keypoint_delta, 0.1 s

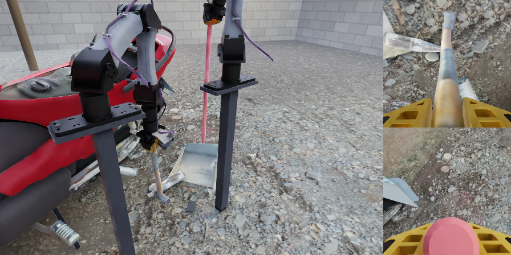R 89 74 1237, -24 67 71, 95 1 31, 23. L -160 517 794, -1 100 6, -55 5 -83, 22. Camera 853, 0 47 88, 100 0 0

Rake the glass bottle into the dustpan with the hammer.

R500500500522500508478500493 L495507491512499500488503464
